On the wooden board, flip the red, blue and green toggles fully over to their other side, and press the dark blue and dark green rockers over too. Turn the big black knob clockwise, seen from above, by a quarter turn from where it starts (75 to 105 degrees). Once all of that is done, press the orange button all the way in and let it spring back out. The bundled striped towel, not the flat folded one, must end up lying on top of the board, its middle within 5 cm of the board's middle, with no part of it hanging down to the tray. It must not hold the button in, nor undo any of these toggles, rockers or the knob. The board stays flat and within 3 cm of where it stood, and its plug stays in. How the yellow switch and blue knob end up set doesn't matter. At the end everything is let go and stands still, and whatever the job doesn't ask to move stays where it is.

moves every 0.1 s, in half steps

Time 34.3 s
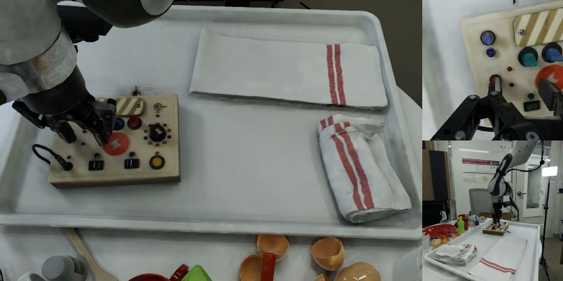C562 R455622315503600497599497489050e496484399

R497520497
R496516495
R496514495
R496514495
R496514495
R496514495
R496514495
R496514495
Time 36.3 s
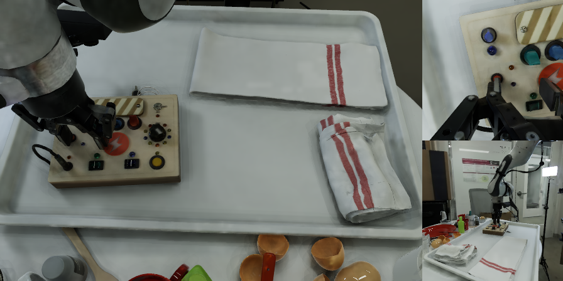C562 R454623314502600497599497489057e496485399

R501448504502498499535
R501420504502498499526
R521392506502498499517
R542370509503496497507
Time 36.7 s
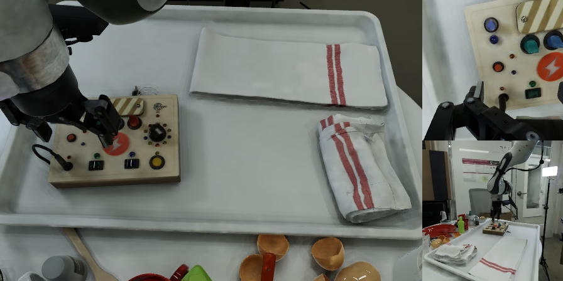C562 R454617311502600495599498489088e496483399

R572384517506494498500
R597408525507492499500
R611432531507492499500
R587452536507494499500
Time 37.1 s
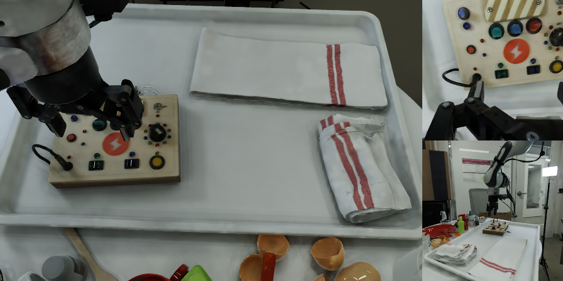C562 R465607309503600495600497493087e501475401

R584460536507494499500
R581462533506492500500
R591460530504492502500
R574462528504494502500
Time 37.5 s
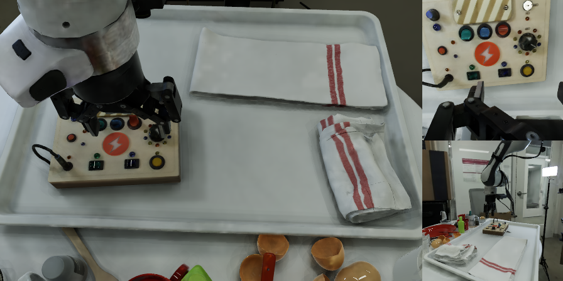C562 R477606309503600497600497497087e506472402

R580462526504494502500
R583464526501494502500
R592464524501492502500
R573464527501494502500
